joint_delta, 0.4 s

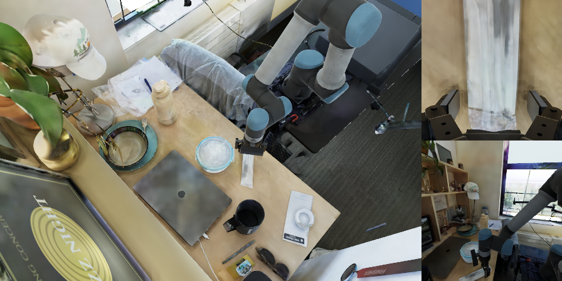R joints -186 -76 132 -147 -90 -47, 438 88 18, 1 0 -100, 65 -76 0, 66. Camera 935 387 1208, -30 -34 -89, -75 67 0

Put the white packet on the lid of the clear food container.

R500508503494500498501
